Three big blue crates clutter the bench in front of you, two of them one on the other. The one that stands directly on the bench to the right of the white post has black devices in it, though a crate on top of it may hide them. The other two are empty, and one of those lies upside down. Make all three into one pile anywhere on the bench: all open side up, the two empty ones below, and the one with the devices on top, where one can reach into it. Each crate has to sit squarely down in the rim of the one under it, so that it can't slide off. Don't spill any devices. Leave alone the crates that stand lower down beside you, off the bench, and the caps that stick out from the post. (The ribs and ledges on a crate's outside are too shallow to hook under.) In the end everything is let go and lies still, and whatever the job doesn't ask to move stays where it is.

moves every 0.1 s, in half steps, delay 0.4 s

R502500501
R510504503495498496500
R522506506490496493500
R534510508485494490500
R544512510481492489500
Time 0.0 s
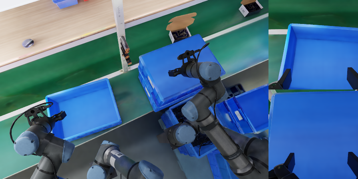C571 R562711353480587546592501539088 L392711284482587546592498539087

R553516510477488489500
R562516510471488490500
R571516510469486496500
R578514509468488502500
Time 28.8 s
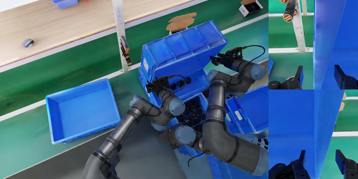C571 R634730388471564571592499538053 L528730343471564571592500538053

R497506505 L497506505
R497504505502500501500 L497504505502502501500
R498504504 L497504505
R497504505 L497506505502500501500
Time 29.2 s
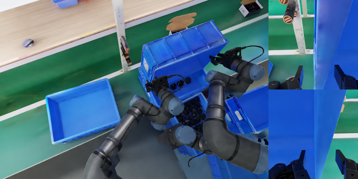C571 R634731389470563572592500538053 L527731345470562572592500538053

R498504504502500501500 L498506504
R497504505 L497504505503500499500
R498504504 L497504505
R497506505502500501500 L496506505504500502500
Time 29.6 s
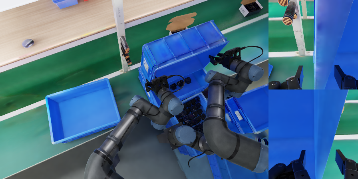C571 R633731390470561573592500538053 L526731346470561573593500538053

R498506504 L496506505
R497504505 L497504505
R498504504501500503500 L498504504
R497504505 L498504504502500501500
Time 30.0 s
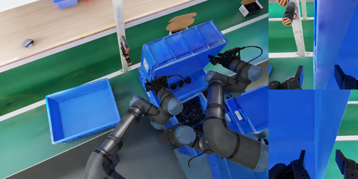C571 R633731390470560574593500538053 L526731347470560574593500538053

hold
hold
hold
hold
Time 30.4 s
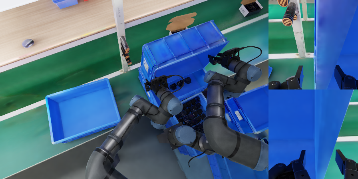C571 R632732391470559574593500538053 L526732347469559574592500538053

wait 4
R500500500502500501482 L500500500500502500482
R500500500502500501482 L500500500500502500482
R500500500500500500472 L500498500500500500472
R503498499500500500487 L499494502500498500488
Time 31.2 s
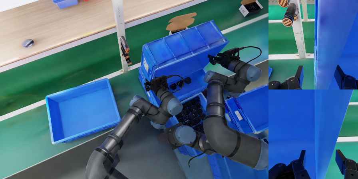C571 R632732391469559575593500538053 L525732348469559575592500538053

R503496499501500498484 L499494502500500500484
R500492500503500499494 L500496500500500500494
R500494500500500500487 L500496500500500500487
R500496500500500500492 L500494500500500500492
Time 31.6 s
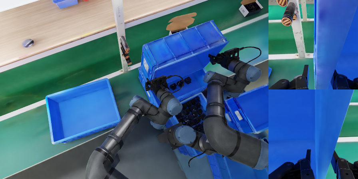C571 R632733392469559575593501538029 L525733348469559575593500538029

R498494499500500500482 L500492500500500500482
R500492500500500500483 L500490500500500500483
R500484500500498500483 L500484500493498496483
R499478502 L500478500486498493483
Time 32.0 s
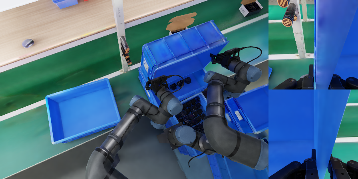C571 R632732391469559575593500538018 L525732348469559575592500538018

R500466500 L501468498475498488490
R500458500 L502462496468500484490
R501456498489500495490 L501456498473500487490
R501460498478500489490 L500456500482500491490
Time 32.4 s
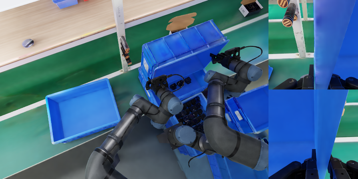C571 R632731391469559574592500538017 L525731347469561573592501538017

R502468496468500484490 L498462499495500497490
R500474496465500485490 L498466499
R502480496461500483490 L498474499
R502484496461500483490 L499476502
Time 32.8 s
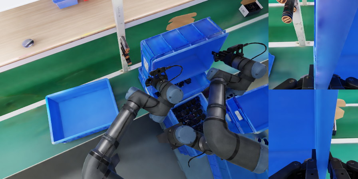C571 R632724391470563572592501539017 L526725347475576560592500538017

R502490496460498482490 L499480502
R503490495461498483490 L500480500
R502490496460498482490 L500482500
R502488496461500483490 L500480500
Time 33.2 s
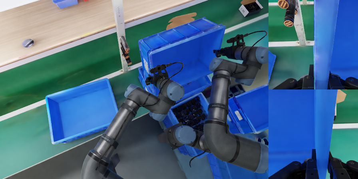C571 R633720390477580555592500538017 L526720347475577559592500538017

R502492496461500483490 L499486502
R503498495461500483490 L500490500
R501502498474500489490 L499496497486500493490
R499500502489500495490 L500496496470500488490
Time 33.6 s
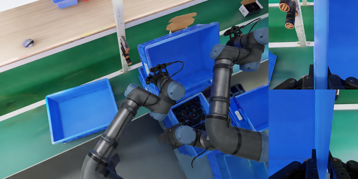C571 R633718389486594532592500539017 L526718347475577559592500538017

L501498498461498483490
L501502498461498483490
L502502496461498483490
L503502495460500482490
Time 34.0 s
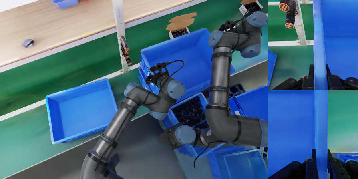C571 R633717388494599512592500539017 L526717346477580555592500538017

L502502496461500483490
L502502496461500483490
L501500498476500490490
L500500500488500497490
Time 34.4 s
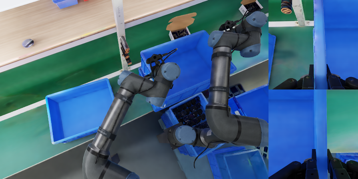C571 R633717389495599512592500539017 L526717346486594533592500539017

hold
hold
hold
hold
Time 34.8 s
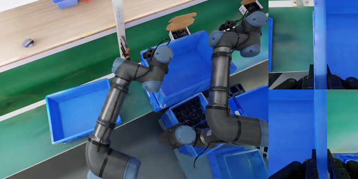C571 R633717389495599513592500539017 L527717345495599513592500539017

R503500488504500502490 L501500489502500501490
R506500478505500503490 L504500478505500503490
R507500468507500504490 L507498468508500502490
R509498469507500504490 L508496466508500502490
R506500474505500503490 L507496472506500501490
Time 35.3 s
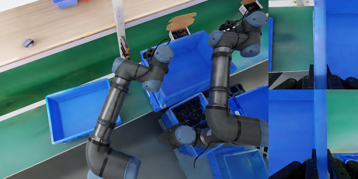C571 R633717389495599513592500539017 L527717345494599513592500539017

R503500475505500503490 L504496473505500503490
R500502473505500503490 L500496473507500504490
R499500470505500503490 L499496470507500504490
R492500471 L492498471506500501490
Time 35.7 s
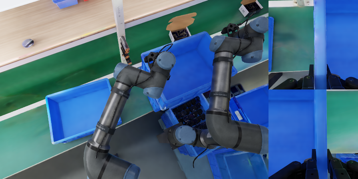C571 R635717384493598517592500539017 L528717340493598517592500539017

R486500473504500502490 L486498473
R482502473 L482498473504500500490
R479502479 L479496479
R473502482502500501490 L473496482
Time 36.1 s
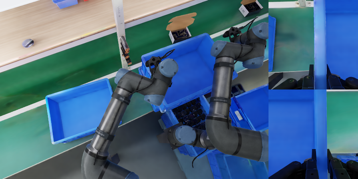C571 R634717379492598520592500539017 L528717335491597520592500539017

R472502484 L472498484
R472502484 L472498484
R474500485 L474498485
R471502486 L471498486
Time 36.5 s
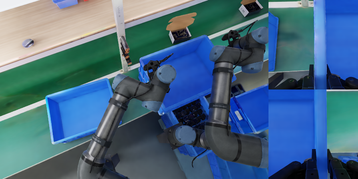C571 R631717375491597522592500539017 L524717331491597522592500539017

R471502486 L471498486
R469502485 L469498485
R471502486 L469498485
R469502485 L469500487
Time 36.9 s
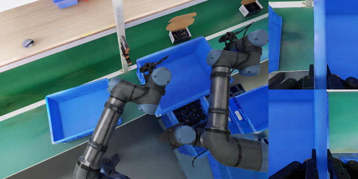C571 R626716372491597523592500540017 L519717328491597522592500539017

R471504486 L469500487
R477502489 L474500489
R477502489 L475498488
R475502488 L475498488
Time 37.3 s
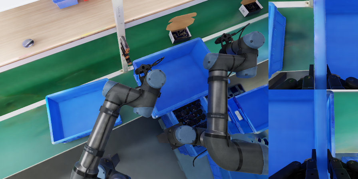C571 R620716370491597523592500540017 L514717326491597522592500539017

R469504485 L469498485
R471504486 L469500487
R471502486 L469500487
R471502486 L470500488
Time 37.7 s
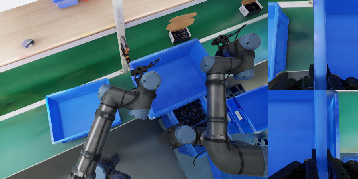C571 R616716368490597523592500540017 L509717324491597522592500539017

R471502486 L469498487
R477504489 L475498488
R477504489 L475498488
R475504488 L475500488
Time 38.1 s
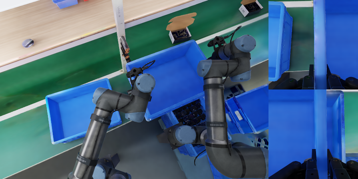C571 R610717366490597523592500540017 L503717321491597522592500539017

R471502486 L469500487
R471502486 L470500488
R471502486 L469500487
R471504486 L469500487
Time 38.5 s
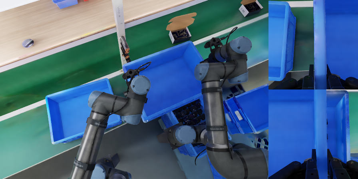C571 R605717364490597523592500540017 L499717319491597522592500539017

R469504485 L469500485
R478504487 L477498489
R478502487 L477498489
R475502488 L474500489
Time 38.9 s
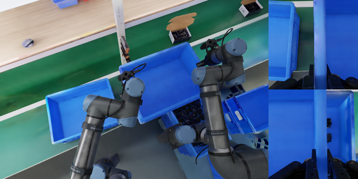C571 R600717362490597523592500540017 L493717317491597522592500539017

R469504485 L469500487
R471504486 L469500487
R471504486 L471500486
R471502486 L471500486
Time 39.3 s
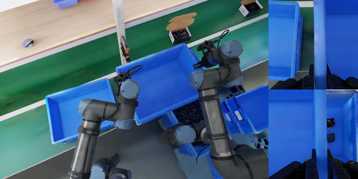C571 R595717359491597523592500539017 L488717315491597523592500539017

R471502486 L471500486
R477502489 L475500488
R475504488 L475500488
R475504488 L475500488
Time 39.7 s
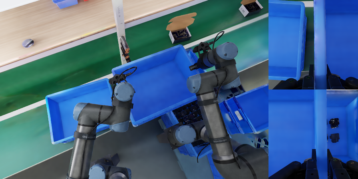C571 R589717357490597523592500540017 L483717313491597523592500539017

R471504486 L469500485
R471504486 L471502486
R471504486 L469502485
R471504486 L471502486
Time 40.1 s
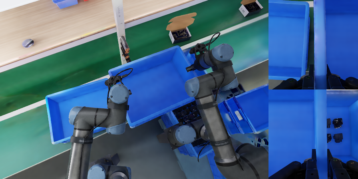C571 R584717355490597523592500539017 L478717311491597523592500539017

R471502486 L469500485
R477502489 L477500489
R477504489 L475500488
R475504488 L475502488
